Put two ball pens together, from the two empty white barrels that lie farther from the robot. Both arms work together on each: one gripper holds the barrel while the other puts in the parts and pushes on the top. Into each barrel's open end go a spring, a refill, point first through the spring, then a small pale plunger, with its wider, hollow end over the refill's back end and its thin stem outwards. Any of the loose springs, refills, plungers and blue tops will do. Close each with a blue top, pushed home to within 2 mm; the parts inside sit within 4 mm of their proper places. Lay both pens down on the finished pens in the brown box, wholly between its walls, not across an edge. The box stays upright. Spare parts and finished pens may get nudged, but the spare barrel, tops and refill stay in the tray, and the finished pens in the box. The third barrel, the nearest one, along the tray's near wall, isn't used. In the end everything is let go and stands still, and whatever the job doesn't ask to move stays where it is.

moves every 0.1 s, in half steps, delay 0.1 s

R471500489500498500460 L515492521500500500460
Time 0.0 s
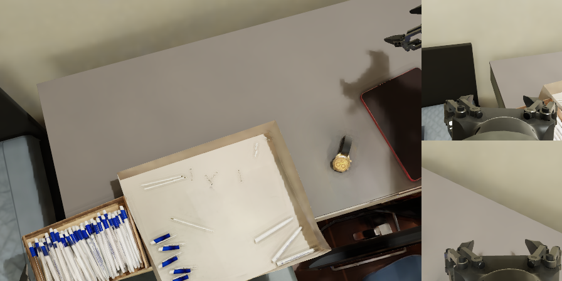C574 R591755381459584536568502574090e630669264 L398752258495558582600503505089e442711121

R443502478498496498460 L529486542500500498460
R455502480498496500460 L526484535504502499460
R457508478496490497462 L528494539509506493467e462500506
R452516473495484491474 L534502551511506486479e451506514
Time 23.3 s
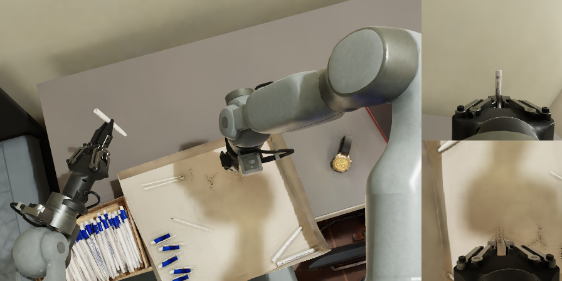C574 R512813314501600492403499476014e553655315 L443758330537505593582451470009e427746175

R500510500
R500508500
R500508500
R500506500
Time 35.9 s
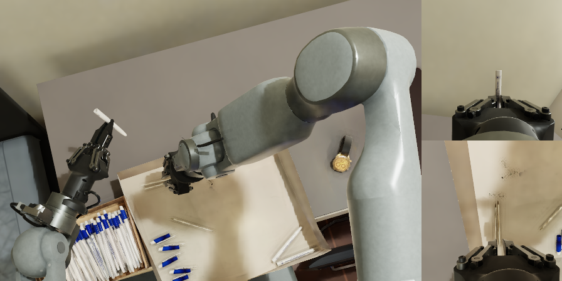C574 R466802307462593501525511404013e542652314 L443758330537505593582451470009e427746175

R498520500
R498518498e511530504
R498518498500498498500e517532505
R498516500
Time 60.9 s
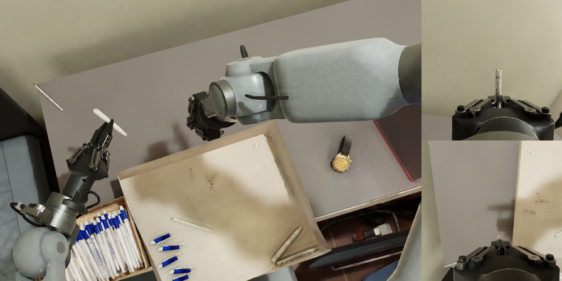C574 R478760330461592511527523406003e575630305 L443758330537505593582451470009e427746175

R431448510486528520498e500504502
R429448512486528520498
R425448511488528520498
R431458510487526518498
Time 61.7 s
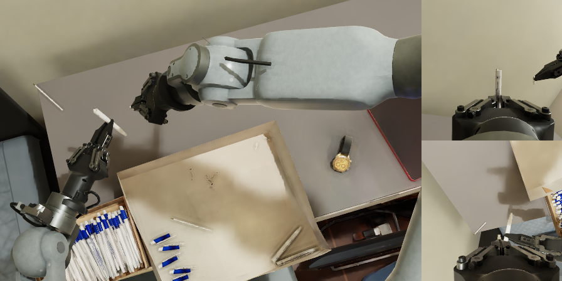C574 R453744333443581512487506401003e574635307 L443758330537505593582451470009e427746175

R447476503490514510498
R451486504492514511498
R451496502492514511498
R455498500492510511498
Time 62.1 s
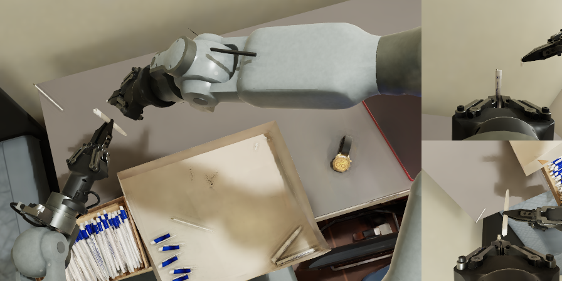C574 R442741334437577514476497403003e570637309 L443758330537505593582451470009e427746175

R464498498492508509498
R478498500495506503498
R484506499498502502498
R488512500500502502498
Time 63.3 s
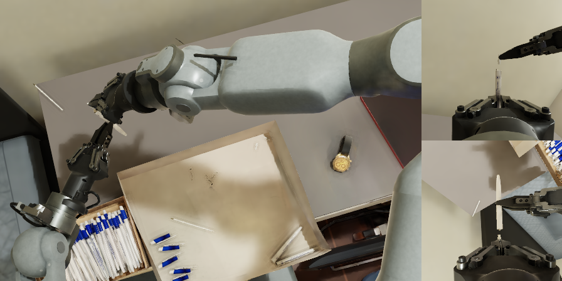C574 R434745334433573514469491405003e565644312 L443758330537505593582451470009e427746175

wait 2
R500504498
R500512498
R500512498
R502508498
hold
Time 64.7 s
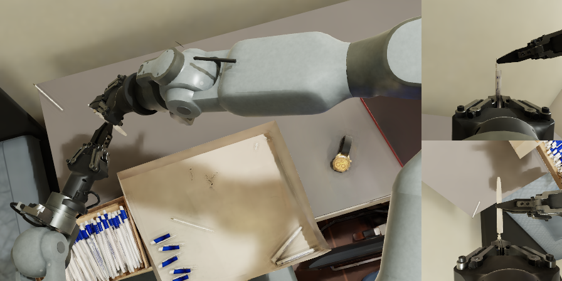C574 R435747334433573514470491405003e564645312 L443758330537505593582451470009e427746175

R502504498
R503504496
R503504496
R503504496
R501504496
R501504496
R503504496
R502504498
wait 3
R498496500
R494488501500500502498
R493488503
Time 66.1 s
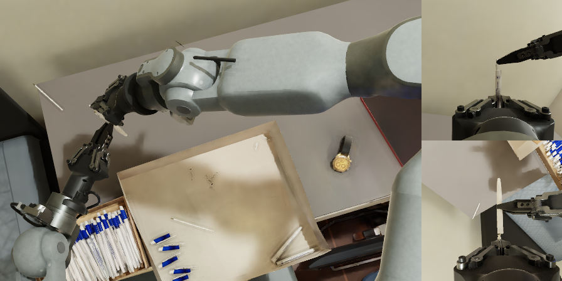C574 R435747333434574514470490405003e564645312 L443759330537505593582451470009e427746175

R495490503
R495490505
R495490505
R495490505
R495490505
R497492504
R497494504
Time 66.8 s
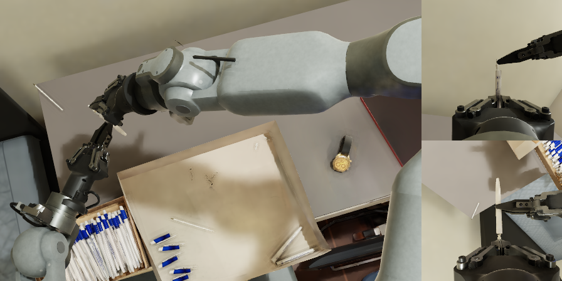C574 R434747333433573513470490405003e564645312 L443758330537505593582451470009e427746175

R498496502
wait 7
R500502498
R502504498
R505506497
R504508499
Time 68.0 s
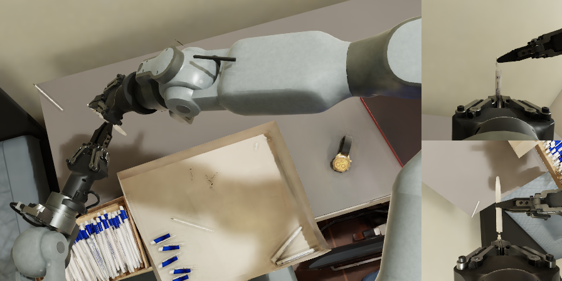C574 R434746333433573514470490405003e564645312 L443758330537505593582451470009e427746175

R504508499
R502508498
R502506498
R502506498
R502506498
R502506498
R502504498
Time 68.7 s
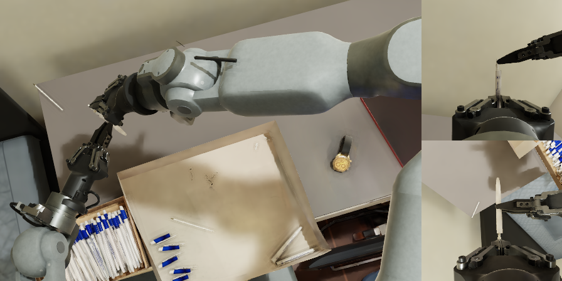C574 R434747333433573514470490405003e565645312 L443758330537505593582451470009e427746175

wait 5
R502500500
R504500499
hold
R502502500
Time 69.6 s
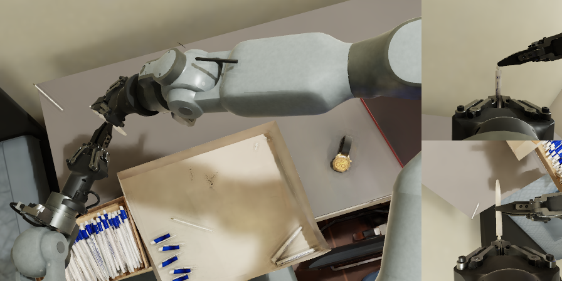C574 R435748333433573514470490405003e565645312 L443758330537505593582451470009e427746175

R502502500
hold
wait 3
R500500500500500500514
R500500500500500500510
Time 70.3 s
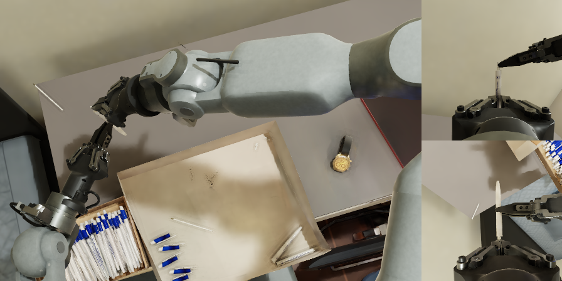C574 R435748333433573514470490405005e565645312 L443758330537505593582451470009e427746175

R500500500500500500507
hold
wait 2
R506486499
R512470500
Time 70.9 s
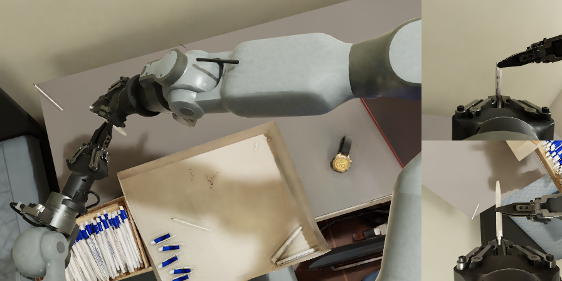C574 R436747332433573513470490405012e567644311 L443758330537505593582451470009e427746175

R525460486500500500507
R534456469500500498507
R535482451501496494505
R532506445501492492500
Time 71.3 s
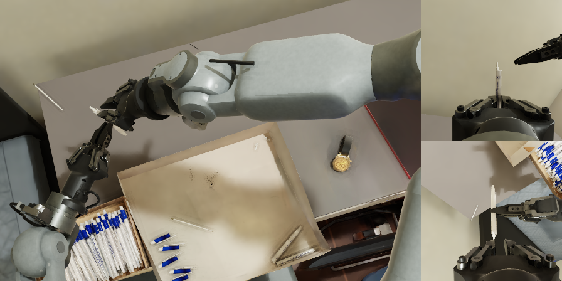C574 R442741327434574513470491405018e571641310 L443758330537505593582451470009e427746175

R535524437500490490500
R523514461501494494500
R518518465501494492500
R522528455502492490500
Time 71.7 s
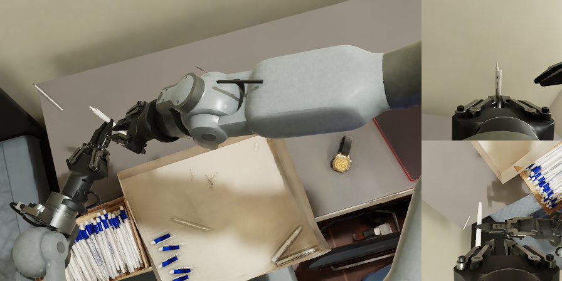C574 R447746318438578511474493404019e573639309 L443758330537505593582451470009e427746175

R525538439500488488500
R517524458499492492500
R515528462501494492500
R520538455502492490500
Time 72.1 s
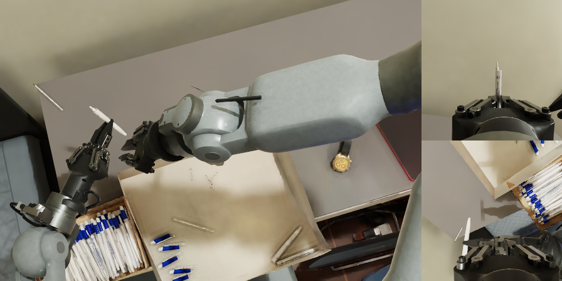C574 R451751310443582509479496402019e572639309 L443758330537505593582451470009e427746175

R523546437498488489500
R515530460499492494500
R515532462499494492500
R518542454502492490500
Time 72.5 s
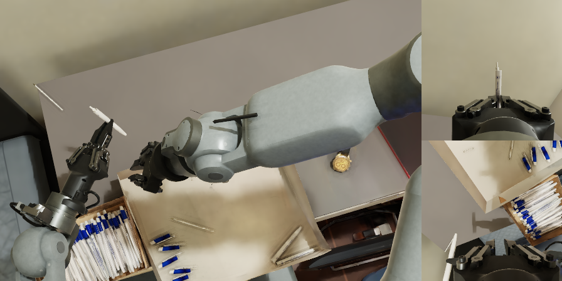C574 R455758301447585506484497401019e568641310 L443758330537505593582451470009e427746175

R522550441500488488500
R515532460499492492500
R512534464499494492500e481518507
R518546456500492490500e474526510
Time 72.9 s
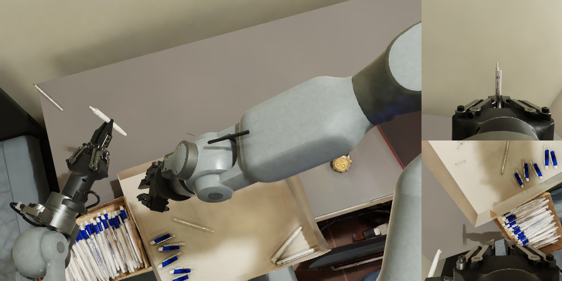C574 R458766293453588504489498401019e564643312 L443758330537505593582451470009e427746175

R520554443498488489500
R513536462499492492500
R514538466499494492500
R515548460502492490500
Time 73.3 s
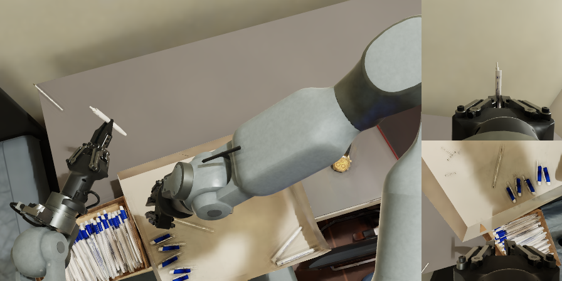C574 R461775285458591501495498400019e558648313 L443758330537505593582451470009e427746175

R519560450500490488500
R510538465499492494500
R509542473499492492500
R511554471502492490500
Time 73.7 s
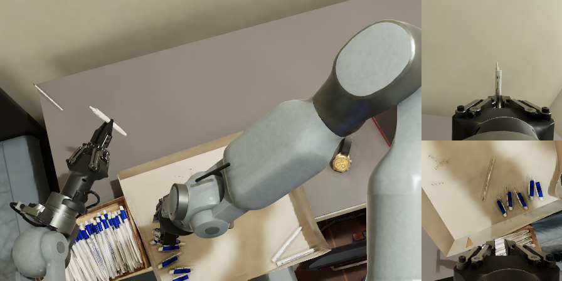C574 R464784278463593499500499400019e551653314 L443758330537505593582451470009e427746175

R515566462500490488500
R511542471499492492500
R507540483501494494500e484540501
R504546487501494492500e486548502
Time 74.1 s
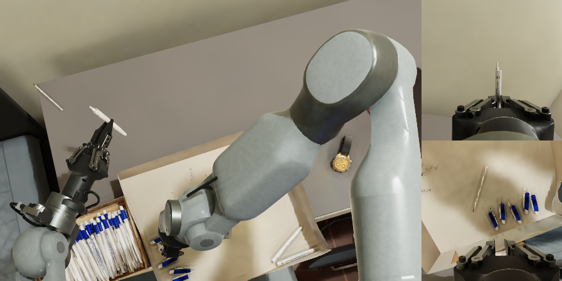C574 R466794273469595498505500400019e544659315 L443758330537505593582451470009e427746175

R505548481497494491500
R500538486499494496500
R501526492
R503522494501498496500
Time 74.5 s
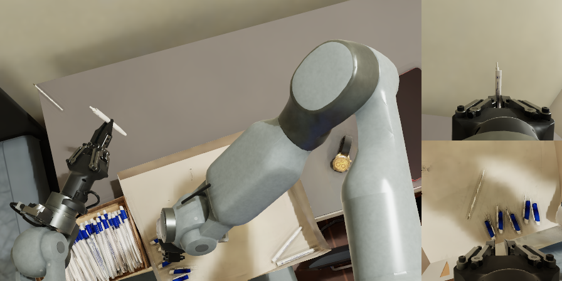C574 R468801270473596497509499400019e541666315 L443758330537505593582451470009e427746175

R499520496
R500520498e500526498
R500518498500498498500e506526499
R500516500
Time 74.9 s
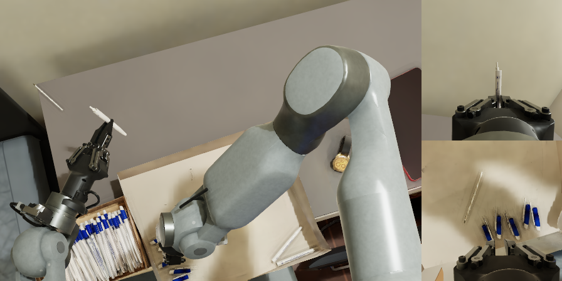C574 R468805270475597497510499401019e540669314 L443758330537505593582451470009e427746175

R498514500
R500514500498498498500
R500510500
R498504502
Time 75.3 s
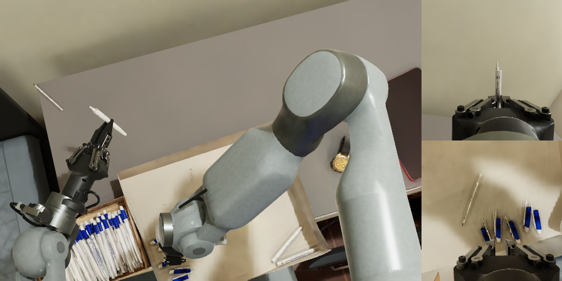C574 R468808270475597496511499401019e540672314 L443758330537505593582451470009e427746175

hold
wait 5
R502512500
R502520502500502500500
R502522502
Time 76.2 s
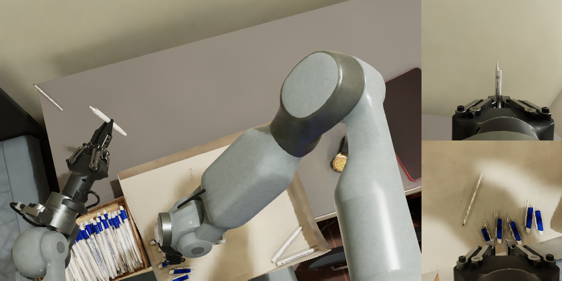C574 R468810270476597496510499401019e539673314 L443758330537505593582451470009e427746175

R500514500
R500512500e510520500
R500512500e511522498
R500514502
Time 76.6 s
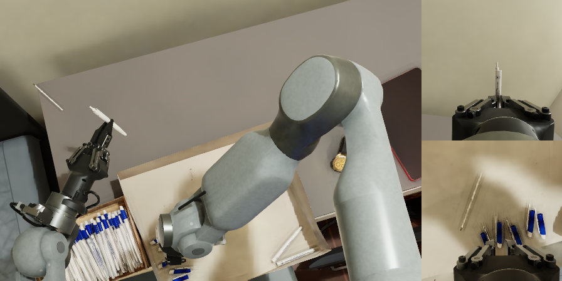C574 R468813269476597496510498401019e540676314 L443758330537505593582451470009e427746175

R499510504
R498508502
R498510500
R500506500500502500481
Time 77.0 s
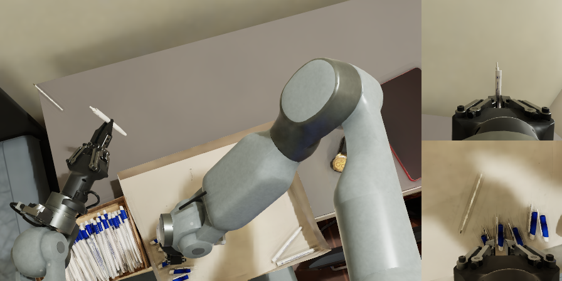C574 R468814270476597496510499401019e540678313 L443758330537505593582451470009e427746175

R500502500500502500481
R500502500500500500490
R500502500500500500490
R500500500502500500490
hold
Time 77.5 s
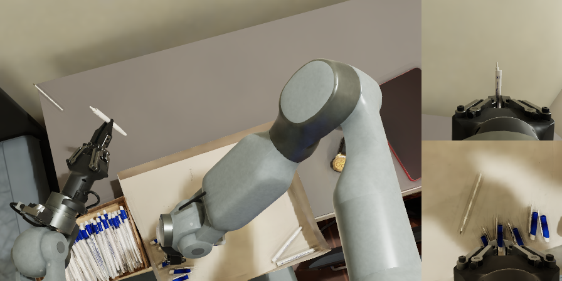C574 R468815270476597497510499400011e540678313 L443758330537505593582451470009e427746175

hold
hold
hold
R500470500500500502490
R498440502499502504490
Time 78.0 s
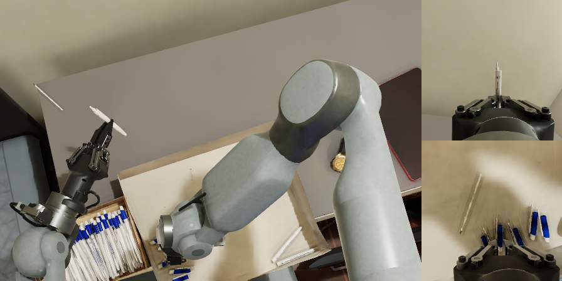C574 R468813269476597496510499400011e542676314 L443758330537505593582451470009e427746175

R491406517501506516490
R487390526502510525490
R488386534501512529490
R483386542503512529490
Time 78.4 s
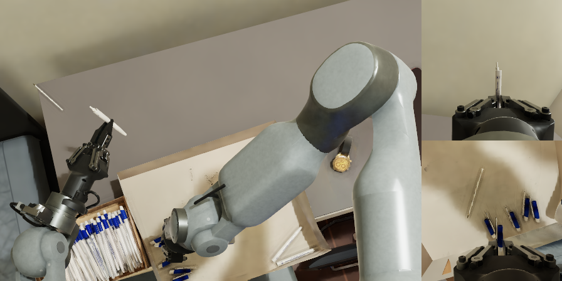C574 R466794272462592498504500400011e554667315 L443758330537505593582451470009e427746175

R484390548503512529490
R479392553501512531490
R477398563501514529490
R474400571503514529490
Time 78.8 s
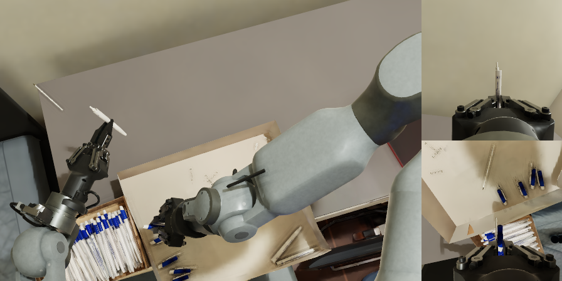C574 R462774282444583502496500400011e572658312 L443758330537505593582451470009e427746175

R471404572503512531490
R471408574503514529490
R470412580503514529490
R464412579501512529490
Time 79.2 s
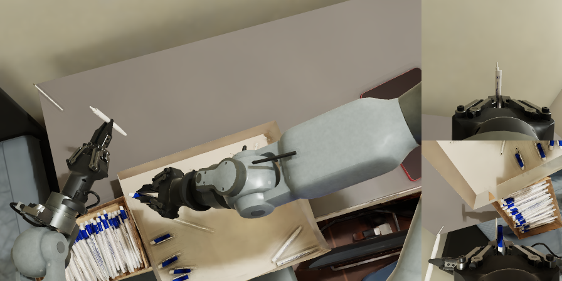C574 R455755294428569508488499401011e585655308 L443758330537505593582451470009e427746175

R466420590501514529490
R462422591503514529490
R462432591503514529490
R458436588503512529490
